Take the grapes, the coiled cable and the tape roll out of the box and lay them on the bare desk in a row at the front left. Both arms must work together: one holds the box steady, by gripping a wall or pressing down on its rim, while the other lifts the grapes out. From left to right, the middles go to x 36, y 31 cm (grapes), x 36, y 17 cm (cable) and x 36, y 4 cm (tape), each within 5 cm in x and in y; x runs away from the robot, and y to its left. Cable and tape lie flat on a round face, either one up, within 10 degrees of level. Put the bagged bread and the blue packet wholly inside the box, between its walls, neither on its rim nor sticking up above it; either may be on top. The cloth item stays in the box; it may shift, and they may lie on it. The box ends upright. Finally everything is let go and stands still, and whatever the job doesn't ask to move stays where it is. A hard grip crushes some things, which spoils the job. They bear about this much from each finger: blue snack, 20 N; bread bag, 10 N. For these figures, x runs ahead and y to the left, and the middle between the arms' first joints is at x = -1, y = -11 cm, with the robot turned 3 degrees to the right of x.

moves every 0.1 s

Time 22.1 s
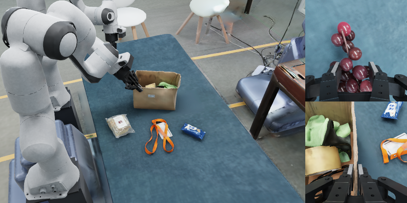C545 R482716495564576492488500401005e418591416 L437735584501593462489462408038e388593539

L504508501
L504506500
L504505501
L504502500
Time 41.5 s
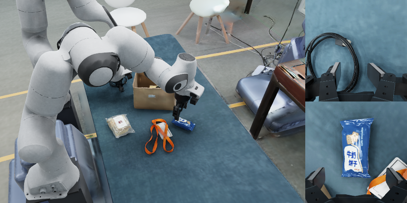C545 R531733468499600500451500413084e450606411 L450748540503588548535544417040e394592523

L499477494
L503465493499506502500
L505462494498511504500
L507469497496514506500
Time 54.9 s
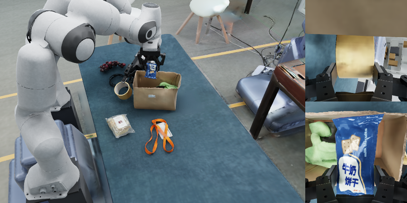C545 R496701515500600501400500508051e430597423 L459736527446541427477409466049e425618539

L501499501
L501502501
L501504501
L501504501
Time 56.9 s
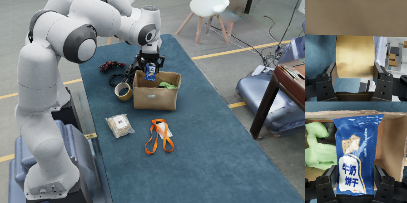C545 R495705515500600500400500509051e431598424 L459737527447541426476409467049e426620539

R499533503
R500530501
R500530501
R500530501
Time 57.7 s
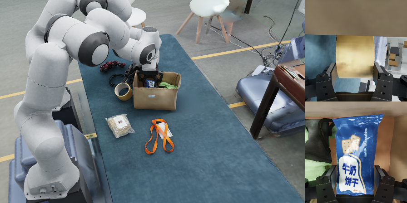C545 R494729515500600500400499508051e438605430 L459737527447541426476409467049e426620539

R500527501
R501524501
R501522501
R501518501
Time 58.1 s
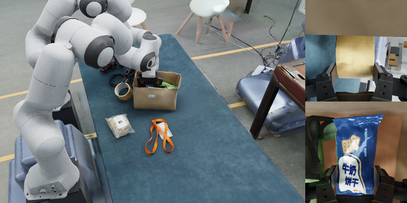C545 R493740515500600500400499508051e442610434 L459737527447541426476409467049e426620539

R501514501
R502507501500501499509
R502502501500501499509
R501500501499500500506
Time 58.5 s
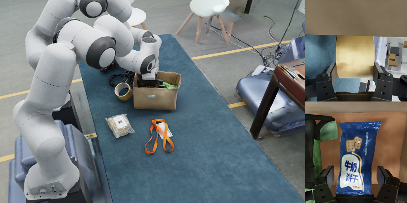C545 R494743515500600500400500509060e443611435 L459737527447541426476409467049e426620539

hold
hold
R501501501
hold
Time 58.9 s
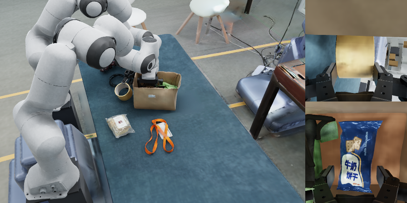C545 R494743515500600500400500509059e442611435 L459737527447541426476409467049e426620539

hold
hold
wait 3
R500491500 L500500500500500500536
R500482500 L500500500500500500536
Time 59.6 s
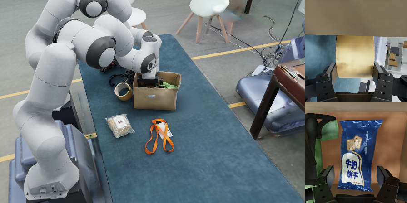C545 R494742516500600500400500509059e442611435 L459737527447541426476409467049e426620539

R500471499 L500500500500500500536
R499469499 L500500500499500500529
R499468498 L503500505499500500520
R500466498 L507499510500500500511
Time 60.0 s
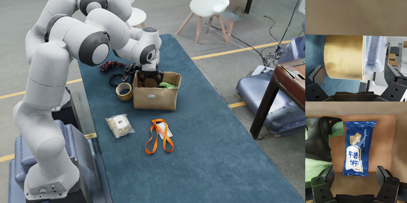C545 R494730516500600500400500509059e438606432 L459737527447541426476409467082e426620539

R500463498 L510499515
R501462499 L510496515
R501464499 L510495514500500500500
R501465499 L510495514
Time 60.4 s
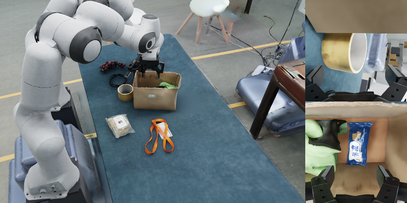C545 R495713516500600500400500509059e433600427 L464735533447542426475409466085e426621541

R500478498 L506497509
R503472490 L502478504501500493500
R506463481 L501458501503500486500
R509466469 L498449497505500484500
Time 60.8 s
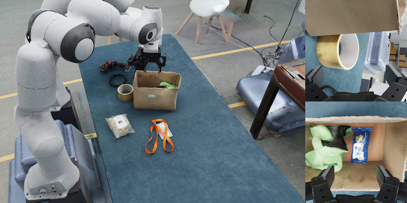C545 R497699511500600500400500509059e429597422 L466724535453550427464414464085e420614539

R508483464 L493460493505500486500
R508505464 L492479490504501488500
R507504478 L496490493502500493500
R506495478 L493487489502500493500
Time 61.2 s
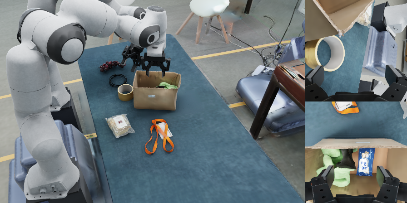C545 R500698499500600500400500509059e425593416 L463713532461560430451422461085e405599533

R505496473 L489491482503500491500
R509500461 L483489473504500488500
R507500474 L488490481503500491500
R505499478 L489495483503500492500
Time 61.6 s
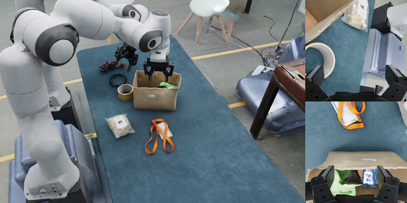C545 R503697488499600500400499509059e421591412 L458709524469567433441431458085e391591526

R505500475 L487501478503501491500
R510500462 L481498467504501489500
R507499474 L485495477503500493500
R505499478 L491499480503500493500
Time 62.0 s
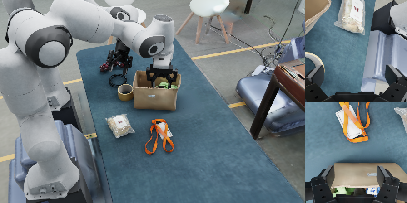C545 R506696477499600500400499509059e419589408 L452708514477573436433441456085e377587520

R506499474 L493504476503501491500
R510499461 L489503463505501488500
R507499474 L490500475504500492500
R504500479 L497503479503500493500
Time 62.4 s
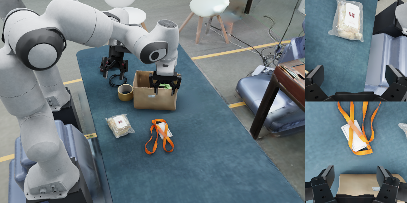C545 R510696465499600500400499509059e416588406 L448708503486579440425452454085e365586515

R506500475 L503508475503500492500
R510499461 L502511462504501490500
R507499473 L499506474503500493500
R504500479 L504506480503500494500
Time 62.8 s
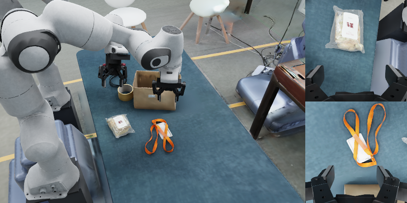C545 R513695454499600500400499509059e415588403 L449711492494582443420462454085e359586512

R506500475 L509510478503501493500
R510499462 L509514464504501491500
R507499473 L505511475503500494500
R504500479 L506509480503500494500
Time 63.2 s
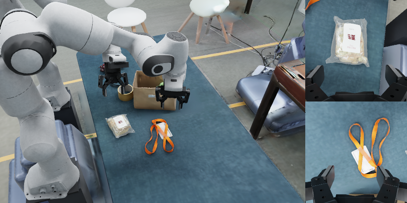C545 R516695443499600500400499509059e414587401 L451715481503585447416473453085e360586511

R506500475 L508510476503501493500
R510499461 L509514464504501492500
R507499472 L506511475503501495500
R504500479 L507512484502501494500
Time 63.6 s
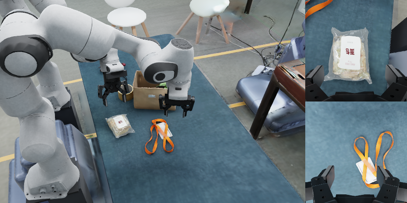C545 R519695431499600500400499509059e413587399 L454719471510587451413483453085e365586509

R504500480 L508514486502501494500
R507499472 L505519481503500494500
R506499476 L505515482503500495500
R503499486 L506509489501500496500
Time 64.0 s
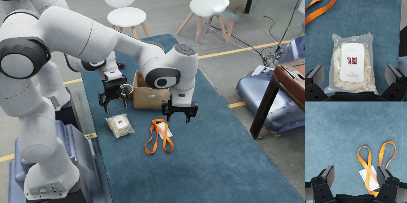C545 R521695423500600500400500509059e413587398 L455725465516587454412491453085e372586507

R502499488 L503510494501501498500
R502499488 L502510498501501498500
R502500489 L502509500
R501500492 L501508498
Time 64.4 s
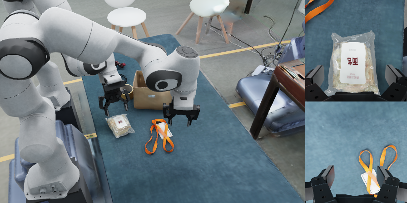C545 R522694419500600500400500509059e414587397 L455729464517587455412494454085e377587506

R501500492 L502507498500500499500
R502500491 L503508498501500498500
R502500491 L502508499
R501500494 L501505498
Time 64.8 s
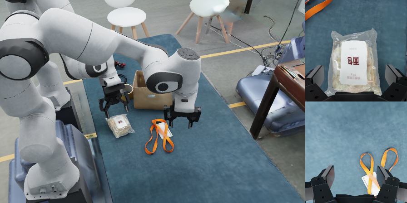C545 R523694416500600500400500509059e414587397 L456732464519587455411495454085e380588505

R500500497 L502502499
L502500499
L502500499
hold
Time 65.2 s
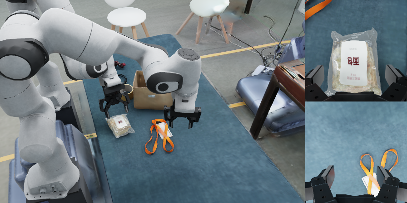C545 R523694416500600500400500509059e414587397 L456732464519587455411495454085e381588505

hold
hold
hold
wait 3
L500508498500499500500
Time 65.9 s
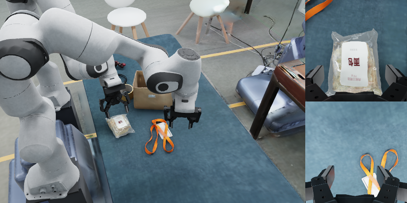C545 R523694416500600500400500509059e414587397 L456732464519587455412495454085e382588504

L501517496500497500500
L501522496
L502521496
L501517498
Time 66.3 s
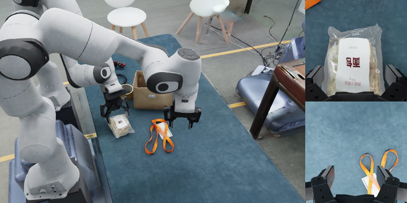C545 R523694416500600500400500509059e414587397 L456740462520587456413495452085e392591502

L500516500
L500511500
L501508499
L500508499
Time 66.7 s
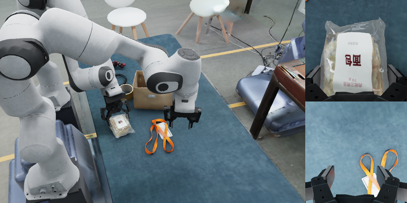C545 R523694416500600500400500509059e414587397 L456745462520587456413495452085e397594502

L499509499
L500509500
L500504500
L499504500
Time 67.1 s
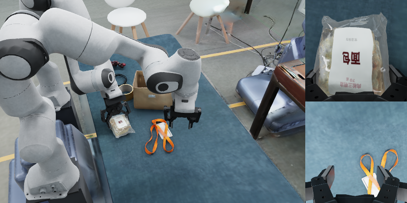C545 R523694416500600500400500509059e414587397 L456748462520587456413495451085e401595501

L499505499
L499508499
L499506499
L499503500
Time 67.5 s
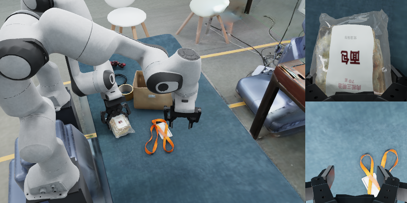C545 R523694416500600500400500509059e414587397 L455750462520587456413496451085e402596500

hold
L500500500500500500495
L500500500500500500495
hold
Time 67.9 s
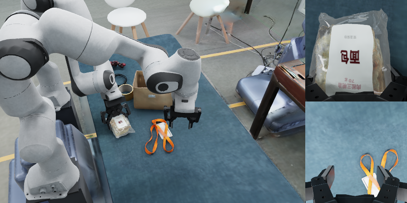C545 R523694416500600500400500509059e414587397 L455750462520587456413496451080e402596500

hold
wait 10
L500489500
L500479500
L499460500505503500500
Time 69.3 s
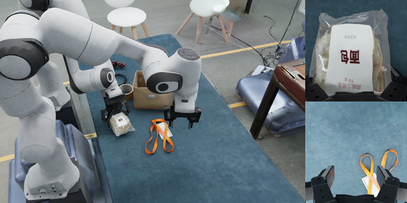C545 R523694416500600500400500509059e414587397 L456747462520587456413496451080e399595501

L498449500509505501500
L498442500511506502500
L497438501512507503500e418484515
L497433503514508504500e414490514
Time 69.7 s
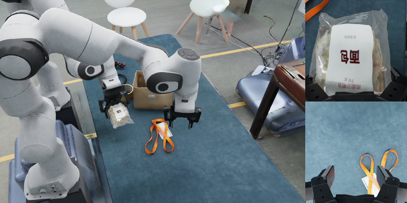C545 R523694416500600500400500509059e414587397 L456727461516592464409499459080e374588504

L497426504517509504500e411497509
L500423513520510504500e419502502
L504425522523510504500e436506496
L514446531520508504500e472504494
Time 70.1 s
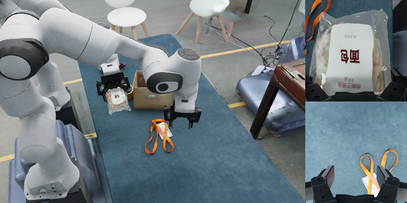C545 R523694416500600500400500509059e414587397 L456704464509598480404503471080e351587506

L521472530513505505500
L523496526507506505500
L515498517505504502500
L515492515505503501500
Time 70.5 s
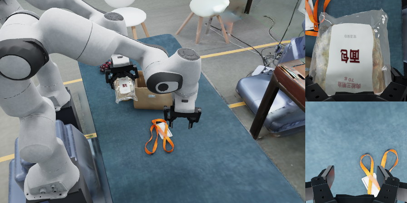C545 R523694416500600500400500509059e414587397 L464696476503600495402502479080e357587505

L515498520506504502500
L523502530507505504500
L519500519503503503500
L516499516504503502500
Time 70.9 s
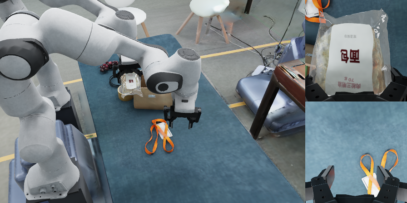C545 R523694416500600500400500509059e414587397 L471696485499600502401499484080e365586506

L516499520505505502500
L523500530507505503500
L519501519504503502500
L517500516504503502500
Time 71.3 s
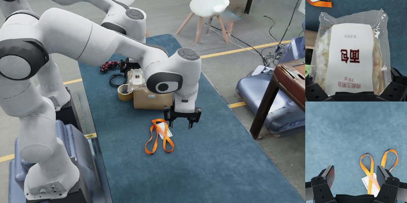C545 R523694416500600500400500509059e414587397 L478697495496599510401497489080e373587508

L516499519505504502500
L524500530506505503500
L519502520504503502500
L515500515504503502500
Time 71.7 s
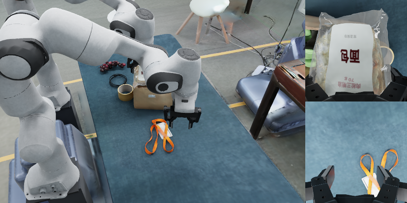C545 R523694416500600500400500509059e414587397 L485697504493598517400494494080e381587511

L514498515505504502500
L517498520504503502500
L517501517503503502500
L511500511502503501500
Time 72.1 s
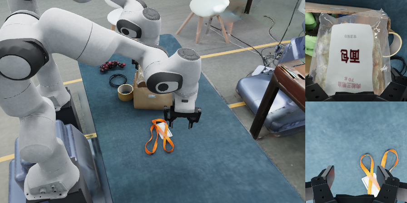C545 R523694416500600500400500509059e414587397 L490697512492597523400492498080e386589512

L508499507502502501500
L507499506502501501500
L508500506
L507500504501501500500
